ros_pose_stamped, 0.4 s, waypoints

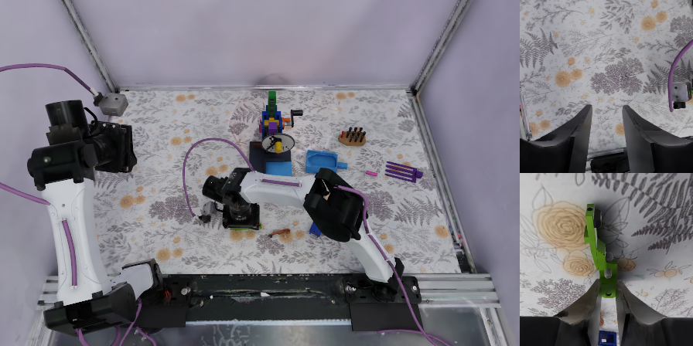R 189 37 16, 0 0 -100, 100 -2 0, 15. L 239 327 311, 69 -12 -71, -17 -99 1, 30. Camera -192 20 958, 51 0 -86, -1 -100 0
right_pose: {position: {x: 0.1893, y: 0.0375, z: 0.0158}, orientation: {x: 0.715, y: 0.699, z: 0.003, w: 0.001}}
right_gripper: {position: 0.0146}
left_pose: {position: {x: 0.2387, y: 0.3266, z: 0.3106}, orientation: {x: 0.922, y: -0.078, z: 0.377, w: 0.035}}
left_gripper: {position: 0.0304}

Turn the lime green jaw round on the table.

right_pose: {position: {x: 0.1893, y: 0.0371, z: 0.0429}, orientation: {x: 0.712, y: 0.702, z: 0.003, w: 0.000}}
right_gripper: {position: 0.0047}
left_pose: {position: {x: 0.2385, y: 0.3265, z: 0.3104}, orientation: {x: 0.922, y: -0.078, z: 0.377, w: 0.035}}
left_gripper: {position: 0.0301}
